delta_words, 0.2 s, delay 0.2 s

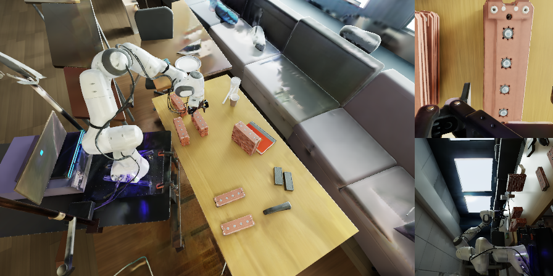R -58 1017 848, 0 100 1, 89 0 45, 89. Camera 1173, 1 84 54, 100 -1 0

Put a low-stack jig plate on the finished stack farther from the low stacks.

R right 3 down 56 near 4 tipnear 1
